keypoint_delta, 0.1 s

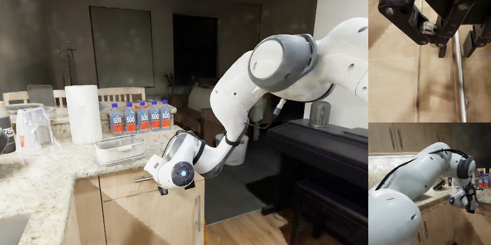R -118 445 842, -33 47 82, -17 -88 44, 31. Camera 358, 0 24 97, 100 1 0

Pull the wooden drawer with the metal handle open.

R500500500501497502502505498
